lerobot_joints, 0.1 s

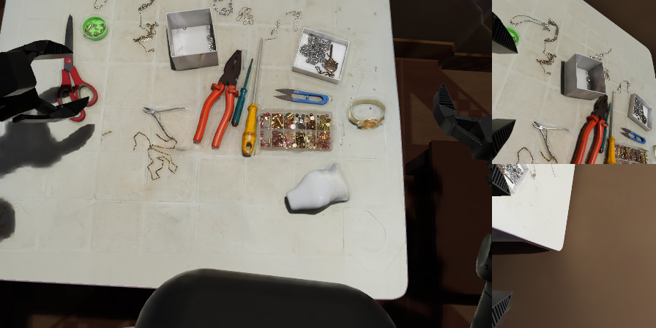R joints 16 -10 -24 -128 -8 34 35, 473 -333 161, 93 27 -26, 28 -96 2, 94. L joints 5 35 16 -121 -17 23 -77, 443 303 142, 49 -51 -71, -87 -35 -35, 72. Camera 144 7 863, 22 1 -97, 5 -100 0
{"right_j1.pos": 15.9, "right_j2.pos": -10.2, "right_j3.pos": -23.7, "right_j4.pos": -128.2, "right_j5.pos": -8.0, "right_j6.pos": 34.1, "right_j7.pos": 34.7, "right_grip.pos": 100, "left_j1.pos": 5.1, "left_j2.pos": 35.3, "left_j3.pos": 15.8, "left_j4.pos": -120.9, "left_j5.pos": -17.4, "left_j6.pos": 22.7, "left_j7.pos": -76.5, "left_grip.pos": 77}

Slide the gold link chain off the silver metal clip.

{"right_j1.pos": 15.9, "right_j2.pos": -10.2, "right_j3.pos": -23.7, "right_j4.pos": -128.2, "right_j5.pos": -8.0, "right_j6.pos": 34.1, "right_j7.pos": 34.7, "right_grip.pos": 100, "left_j1.pos": 3.8, "left_j2.pos": 39.4, "left_j3.pos": 13.6, "left_j4.pos": -117.9, "left_j5.pos": -16.6, "left_j6.pos": 14.6, "left_j7.pos": -78.6, "left_grip.pos": 70}
